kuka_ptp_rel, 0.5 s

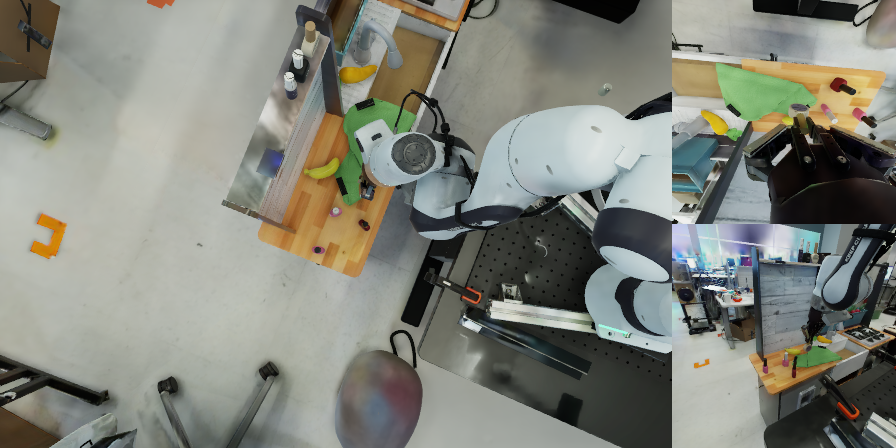R joints -13 45 7 -119 -24 174 7, 593 -27 148, 18 2 -98, -14 99 -1, 16. Camera 584 162 1259, 2 -5 -100, -91 -42 0

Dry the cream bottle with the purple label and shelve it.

PTP_REL {A1 2.19, A2 7.80, A3 -2.63, A4 4.29, A5 -0.28, A6 3.78, A7 0.52}
GRIP(0.3)
